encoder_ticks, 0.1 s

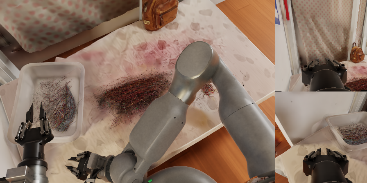R joints -152 -83 90 113 109 4 54, 386 214 71, 53 57 -63, 73 -68 0, 19. L joints 38 -4 9 -137 -80 1 -32, 511 189 317, 93 -31 -18, -32 -95 0, 24. Camera 140 66 934, 38 -22 -90, -50 -87 0
314,1102,3073,3329,3288,2096,2660,19,2475,2004,2146,484,1138,2055,1681,24

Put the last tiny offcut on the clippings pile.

260,1041,3068,3229,3242,2082,2619,20,2475,2004,2146,484,1138,2055,1681,24
